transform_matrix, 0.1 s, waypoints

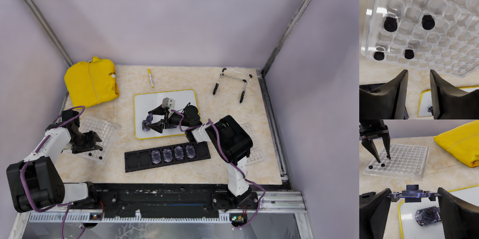R 327 72 150, 10 99 8, 100 -10 -1, 64. L 239 316 51, 11 -2 -99, 97 20 11, 30. Camera -82 -48 931, 46 -2 -89, 0 -100 2
right matrix: 0.005 0.995 0.097 0.327 -0.083 -0.097 0.992 0.072 0.997 -0.013 0.082 0.150; gripper: 0.064
left matrix: -0.196 0.974 0.114 0.239 0.980 0.199 -0.020 0.316 -0.043 0.108 -0.993 0.051; gripper: 0.030

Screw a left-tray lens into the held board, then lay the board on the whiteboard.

right matrix: -0.003 0.995 0.099 0.328 -0.088 -0.099 0.991 0.072 0.996 -0.005 0.088 0.150; gripper: 0.023
left matrix: -0.221 0.970 0.096 0.236 0.975 0.221 0.010 0.323 -0.011 0.096 -0.995 0.050
